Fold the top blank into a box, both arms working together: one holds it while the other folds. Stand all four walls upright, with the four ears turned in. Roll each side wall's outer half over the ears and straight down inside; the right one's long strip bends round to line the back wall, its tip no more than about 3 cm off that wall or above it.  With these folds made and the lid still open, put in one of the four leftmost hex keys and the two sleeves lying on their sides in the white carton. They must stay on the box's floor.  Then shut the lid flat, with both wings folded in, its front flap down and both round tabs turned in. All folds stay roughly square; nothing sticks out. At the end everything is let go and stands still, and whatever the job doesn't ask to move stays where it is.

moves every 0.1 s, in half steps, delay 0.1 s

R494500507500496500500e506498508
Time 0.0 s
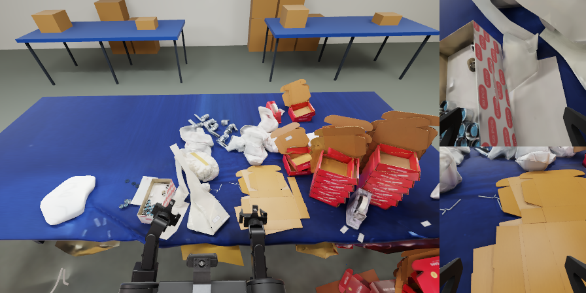C545 R540759383498540592600503501099e553780273 L426755383501562579587538469099e401774287

R473502521498488501500e519494528 L504502499
R452506542493478502500e542486556 L504502499
R434506564490466499500e566472590 L504502499
R431512574487460494500e583456609 L504500499
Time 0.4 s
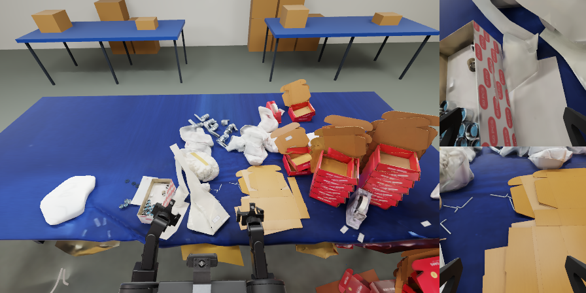C545 R533760388487542590599506512099e558778280 L426755383501562579587538469099e401774287

R441528573479460488500e593438619
R465546569470464483500e600418623
R503554568464472479500e603396619
R554562564458484471500e602378607
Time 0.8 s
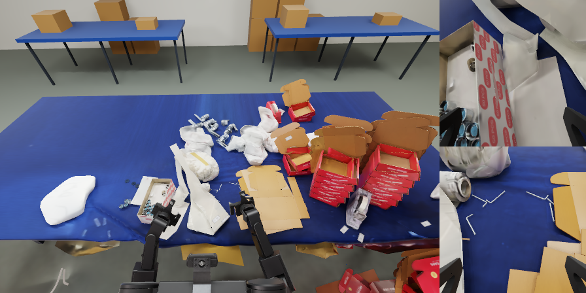C545 R521764401465556575592506538099e576765301 L426755383501562579587538469099e401774287

R606562558455496468500e599364589
R651550552456510471500e594356569
R694532542458524471500e587356546
R719514528461532476500e576362524
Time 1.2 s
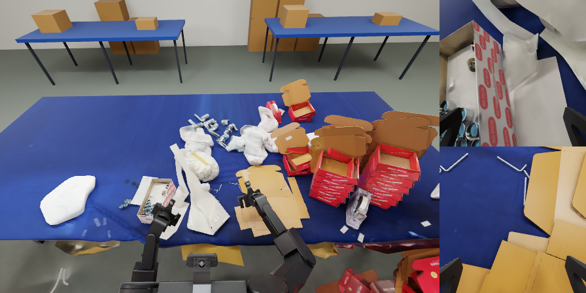C545 R540773410474580554592504540099e594740318 L426755383501562579587538469099e401774287

R721494514468538482500e565374506
R710482501473540484500e554390495
R680478490480536490500e541412489
R637480488485528494500e529436487
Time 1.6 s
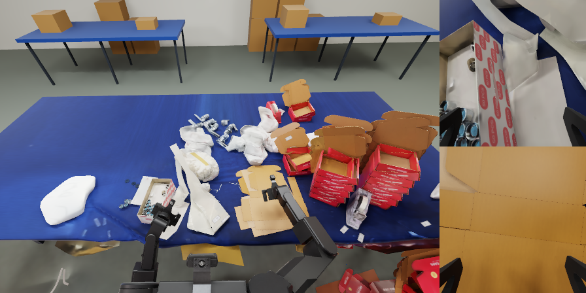C545 R579771412492592539599501517099e606717320 L426755383501562579587538469099e401774287

R587488488491518495500e515464492
R537496494496508499500e507484496
R509502498
hold
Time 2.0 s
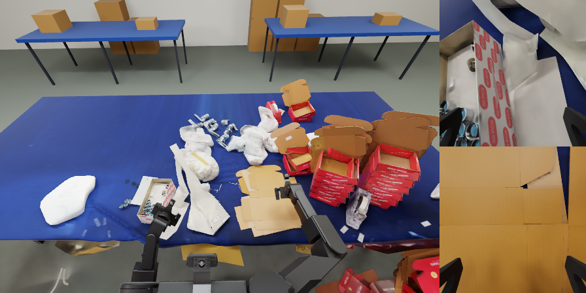C545 R594769410498594535600500506099e610709318 L426755383501562579587538469099e401774287

hold
hold
hold
hold
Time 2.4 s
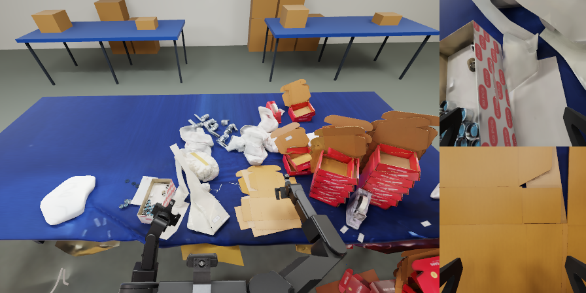C545 R595769410498594535600500506099e610709318 L426755383501562579587538469099e401774287

hold
hold
hold
R496512501500500500476 L523500494496506501500
R495524503500500500476 L547498489490514499500
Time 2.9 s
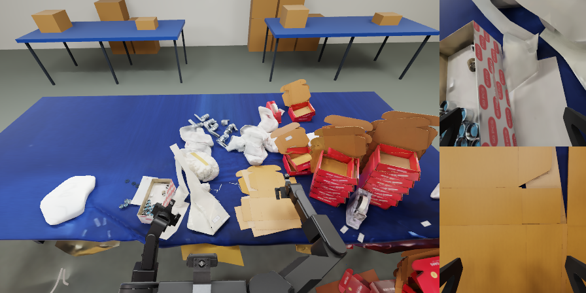C545 R595769410498594535600500505099e610709318 L426755383501562579587538469099e401774287

R496536501498500499463 L570494489488520499496
R498540499498500499478 L570490489492518500500
R499546496498500499464 L568490487492518500494e499490533
R500550492496500499478 L569492485490518499500e492486535
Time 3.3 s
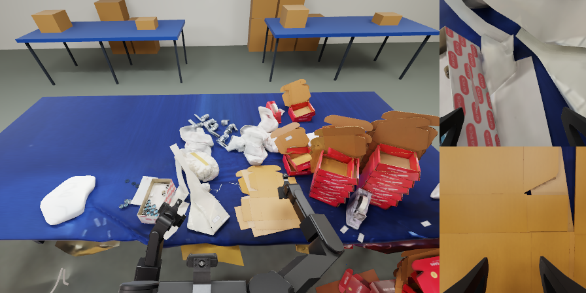C545 R593772413497593536600500506044e608711320 L437756381508569571583534457094e402773293

R500550492494500498467 L567490486491520502495
R499546496496500499481 L556490487491518502500
R502546494497500497486 L551494483491520508494e399412577
R505550491 L553494484491520508500e425412580
